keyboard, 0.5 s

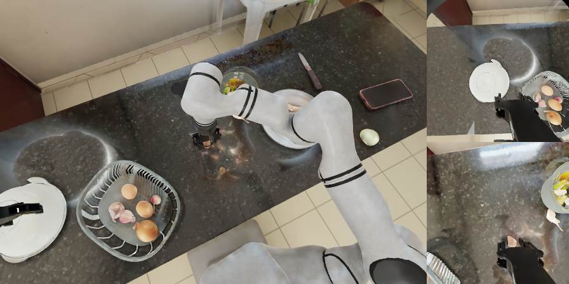R -22 627 242, -2 100 6, 96 0 29, 47. L -438 502 11, -7 100 5, 92 4 40, 61. Camera 645, 0 93 36, 100 0 0

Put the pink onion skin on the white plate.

R> f3 x27
